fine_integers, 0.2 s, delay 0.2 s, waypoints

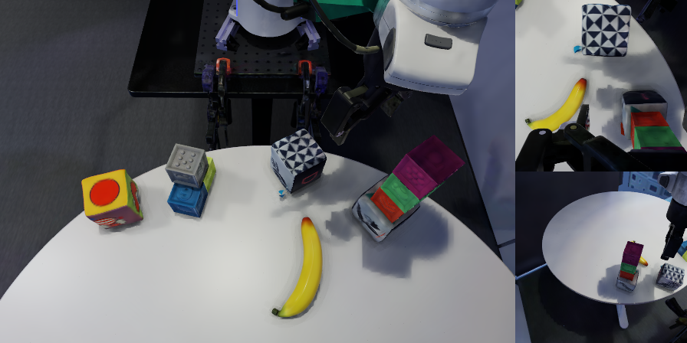R 405 121 232, -2 -5 -100, -54 84 -3, 88. Camera 673 -19 615, -45 -1 -89, -2 100 0
40484,12135,23154,8788,-29850,633,8829

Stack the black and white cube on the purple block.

38645,9201,18802,9547,-29881,46,8840
